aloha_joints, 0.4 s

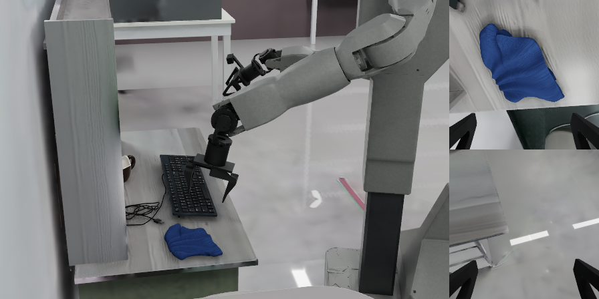R joints 5 -9 0 97 0 -39 0, 605 -292 162, 80 -7 -60, 2 -99 15, 89. L joints 23 73 -50 -78 -14 6 48, 512 616 146, 22 8 -97, -97 -2 -22, 89. Torso joints -170. Base. Camera 217 2106 879, 15 -92 -37, -99 -16 0
[0.397, 1.269, -0.880, -1.362, -0.244, 0.101, 0.844, 0.99, 0.087, -0.161, 0.000, 1.693, -0.003, -0.688, 0.008, 0.99, -0.170, 0.000, 0.000, 0.000]

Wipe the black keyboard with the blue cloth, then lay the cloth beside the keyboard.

done
